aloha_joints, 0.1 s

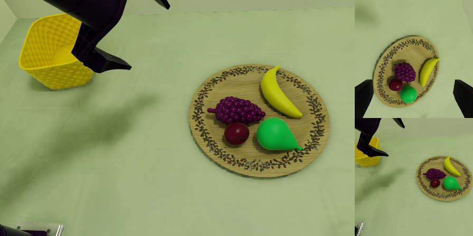R joints -37 83 -72 -4 51 -80, 288 -232 260, 39 -37 -84, 59 -60 54, 102. Camera -31 -333 511, 54 12 -83, 5 -99 -11
[-0.648, 1.442, -1.248, -0.071, 0.896, -1.396, 1.00]

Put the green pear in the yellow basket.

[-0.770, 1.714, -1.497, -0.110, 1.003, -1.604, 1.00]
